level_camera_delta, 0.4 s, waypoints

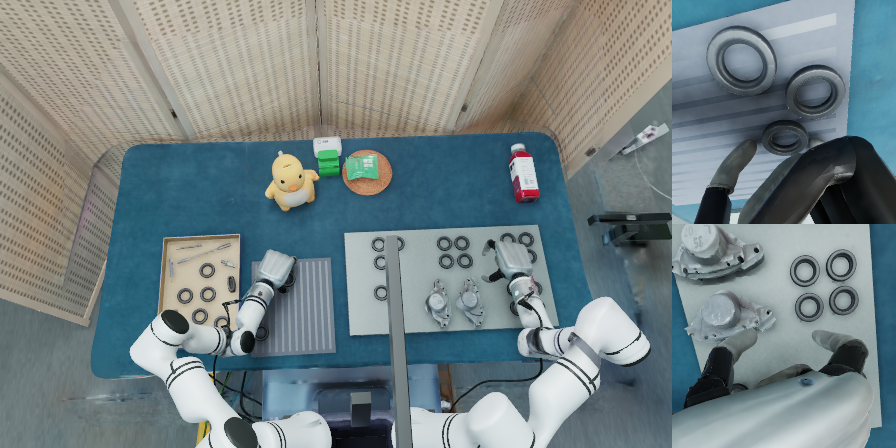R 403 1230 355, -25 97 3, 12 0 99, 55, tips 24 92 124, 19 137 143, -2 80 88, -16 86 79, -35 85 78. L -135 1324 344, 31 95 -4, 15 0 99, 50, tips -8 85 127, 4 126 154, 10 74 84, 22 85 73, 39 88 65. Camera 1342, 0 93 36, 100 0 0

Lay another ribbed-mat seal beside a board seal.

R500500500500500500506t500501499i500500500 L500503500499500500482t500503496i501495499
